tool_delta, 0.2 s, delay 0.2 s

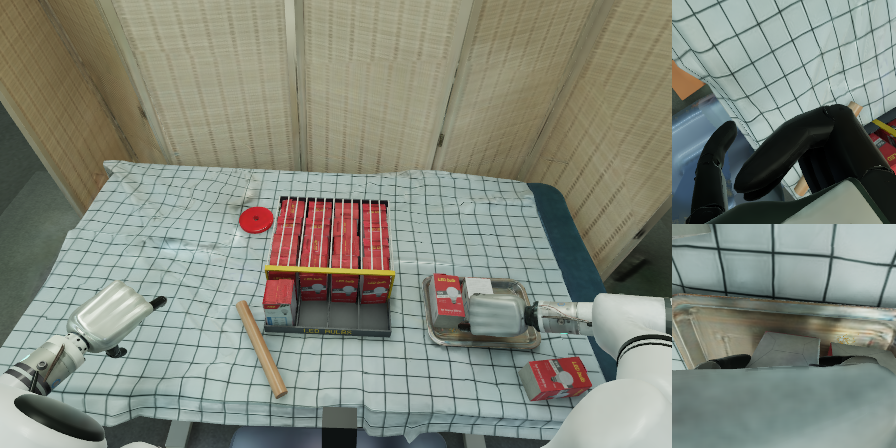R 339 782 409, 17 95 26, -99 17 3, 58, tips -13 88 127, -26 138 140, -30 84 91, -39 83 66, -55 82 58. L -341 659 329, 7 98 21, 50 -22 84, 87, tips 2 72 139, 14 150 148, 20 81 84, 34 84 73, 49 86 63. Camera 827, 1 75 66, 100 -2 0

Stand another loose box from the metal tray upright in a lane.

R498497490500500502490t500500500r500500500 L500500500500500500502t500501500i500500500
